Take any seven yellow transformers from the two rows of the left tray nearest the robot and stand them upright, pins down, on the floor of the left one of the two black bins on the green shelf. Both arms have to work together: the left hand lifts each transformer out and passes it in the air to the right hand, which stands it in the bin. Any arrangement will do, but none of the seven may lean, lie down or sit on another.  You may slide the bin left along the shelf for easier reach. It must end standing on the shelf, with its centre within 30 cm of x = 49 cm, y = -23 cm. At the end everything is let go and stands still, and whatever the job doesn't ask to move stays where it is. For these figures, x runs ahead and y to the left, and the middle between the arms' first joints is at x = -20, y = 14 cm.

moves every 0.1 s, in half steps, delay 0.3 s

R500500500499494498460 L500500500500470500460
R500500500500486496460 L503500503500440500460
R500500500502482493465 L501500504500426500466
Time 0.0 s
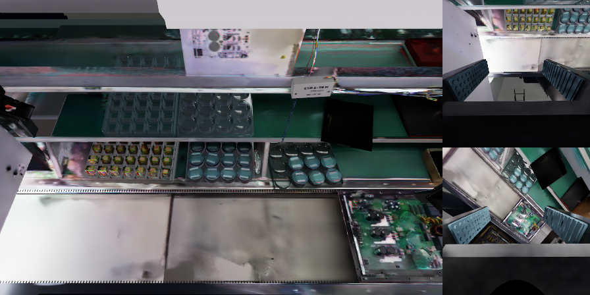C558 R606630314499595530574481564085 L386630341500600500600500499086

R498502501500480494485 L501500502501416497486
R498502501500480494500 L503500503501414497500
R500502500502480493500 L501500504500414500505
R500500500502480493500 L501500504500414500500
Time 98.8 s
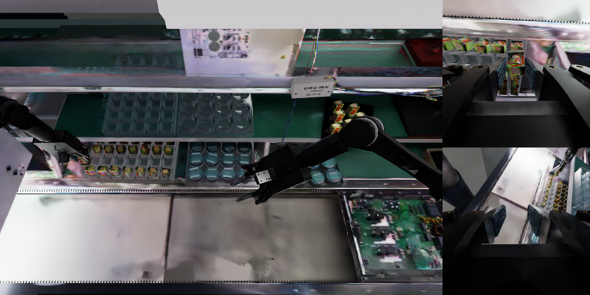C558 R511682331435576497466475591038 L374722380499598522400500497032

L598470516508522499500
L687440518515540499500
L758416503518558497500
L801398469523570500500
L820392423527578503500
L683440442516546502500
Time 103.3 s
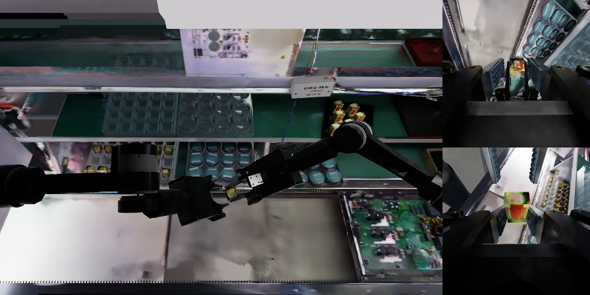C558 R508686332435576499466473590031 L500678326536585539466473590041

hold
R514500520498510501500
R556502577493538503500
R617506641487570510500
R688508680482596515500
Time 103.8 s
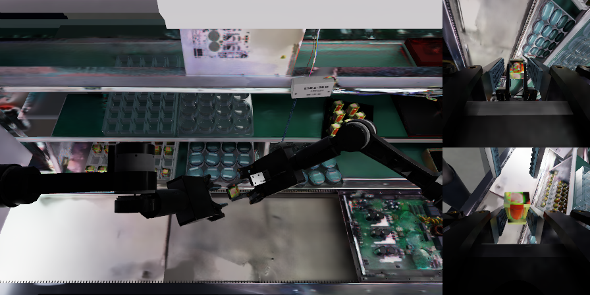C558 R509685333435576499467473590031 L500677325536585539466473590041

R760512689481614518500
R815510666486620518500
R693504582493566509500
R699502554495560510500
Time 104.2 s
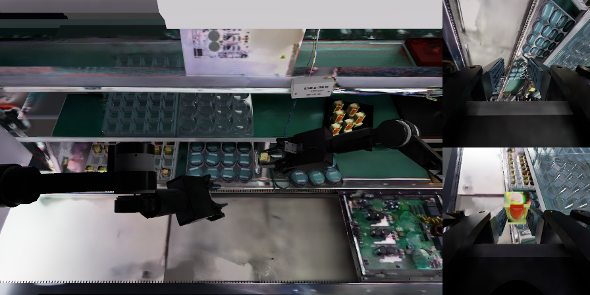C558 R540686364437572530526484595031 L500677325536585539466473590041

R776496554496588519500
R774494531501580513500
R665496505500546506500
R561498498501516502500
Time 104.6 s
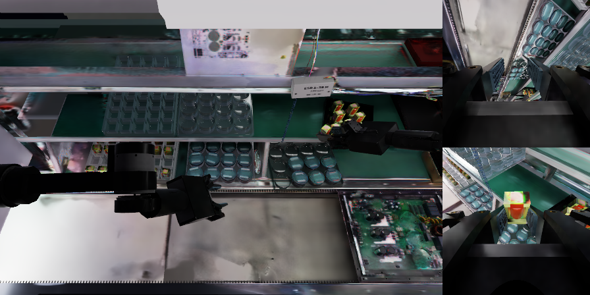C558 R593686385459568560580496560031 L500677325536585539466473590041

R510500498
hold
hold
hold
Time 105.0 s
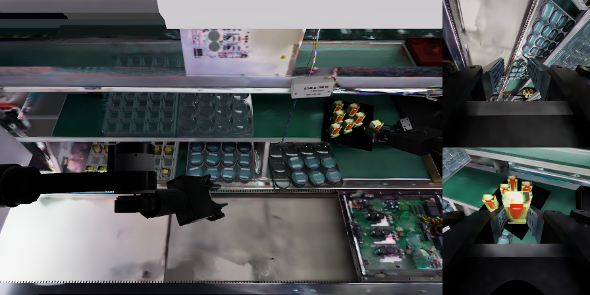C558 R623685387475567570594500533031 L500677325536585539466473590041

R498510505
R495520510
R494524511498500501500
R495526510
R495526510
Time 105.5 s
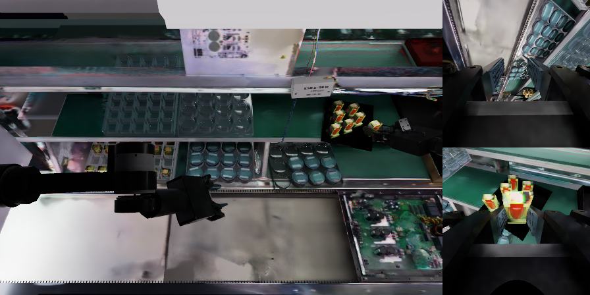C558 R623687388475567570594500534031 L500677325536585539466473590041

R495524510
R495524510
R495526510
R497526508
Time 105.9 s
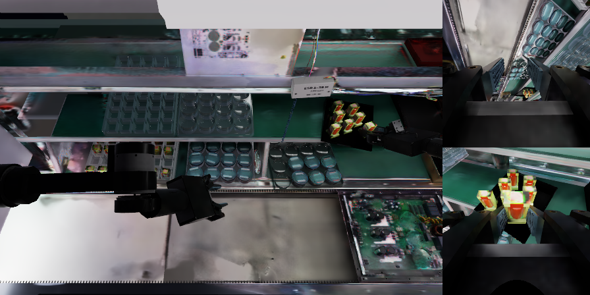C558 R622692390475567570594500534031 L500677325536585539466473590041

R497526508
R498522505
R497518503
R499514503
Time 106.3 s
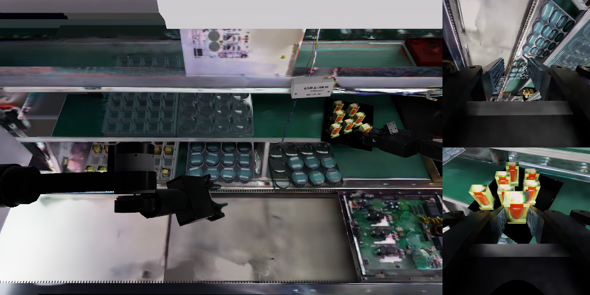C558 R621697393475567570594500534031 L500677325536585539466473590041

R499510503
R498508501
R498506501
R500502500499500498510
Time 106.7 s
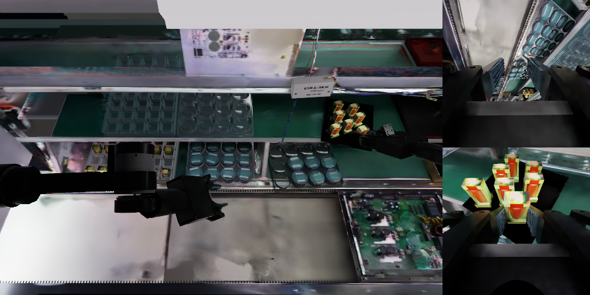C558 R621701393475567570594500534031 L500677325536585539466473590041

R500500500499500498510
R500500500500500500508
hold
hold
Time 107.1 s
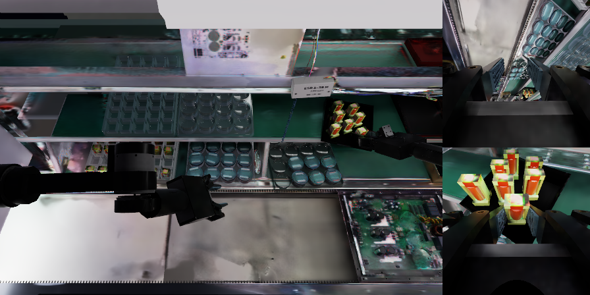C558 R621702393475568569594500533035 L500677325536585539466473590041

hold
hold
R502496495
R503492492
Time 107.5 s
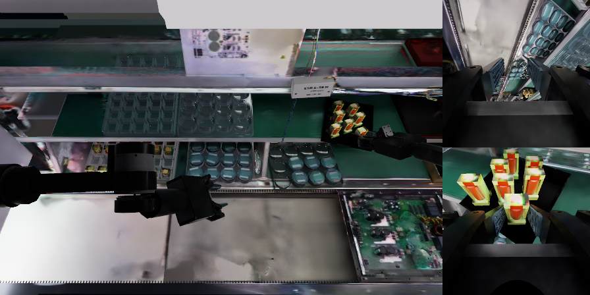C558 R621702393475568569594500533038 L500677325536585539466473590041

R506488487
R507484484
R507482484
R506482483
R508482482
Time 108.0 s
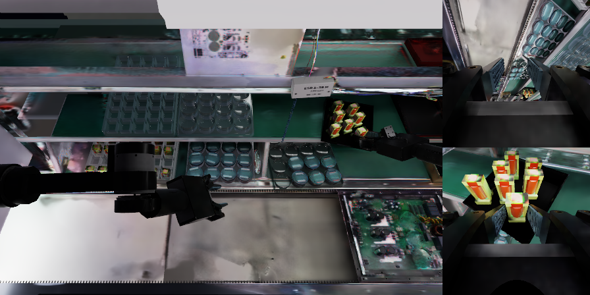C558 R622700391475568569594500533038 L500677325536585539466473590041

R508484482
R508484482
R508484482
R508484482
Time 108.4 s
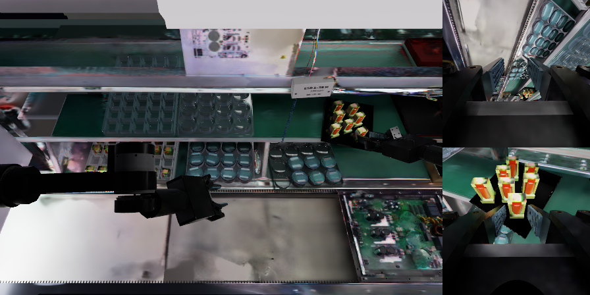C558 R623697387475568569594500533038 L500677325536585539466473590041

R508484482
R509482484
R508482482
R508484482
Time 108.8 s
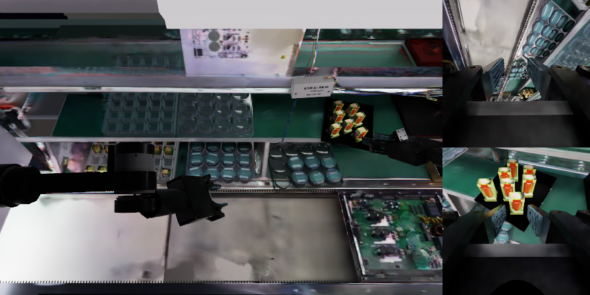C558 R624694384475568569594500533038 L500677325536585539466473590041

R508484482
R506484483
R506484483
R505490490
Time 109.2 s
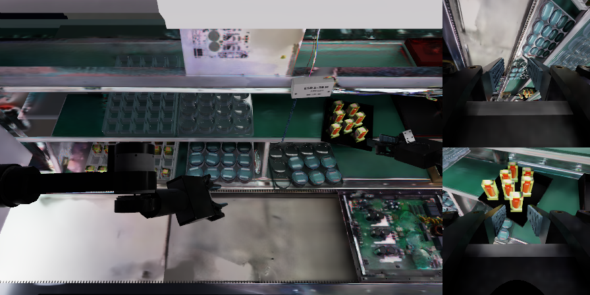C558 R626690380475568569594500533038 L500677325536585539466473590041

R504496499
hold
hold
hold
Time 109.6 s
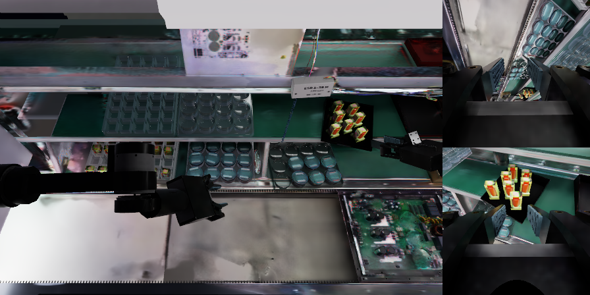C558 R627687377475568569594500533038 L500677325536585539466473590041

hold
hold
hold
hold
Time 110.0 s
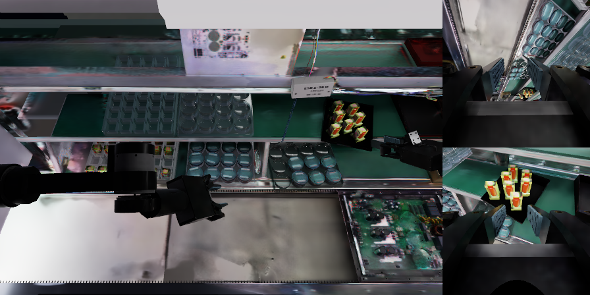C558 R627687377475568569594500533038 L500677325536585539466473590041

hold
hold
hold
hold
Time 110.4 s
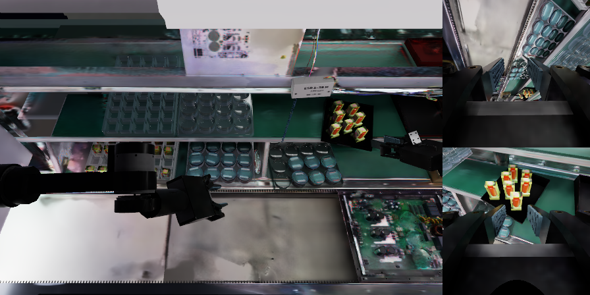C558 R627687377475568569594500533038 L500677325536585539466473590041

hold
hold
hold
hold
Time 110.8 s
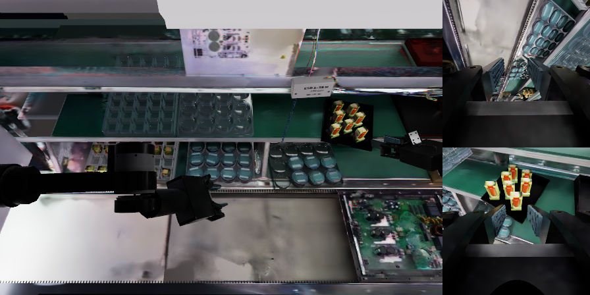C558 R627687377475568569594500533038 L500677325536585539466473590041

done
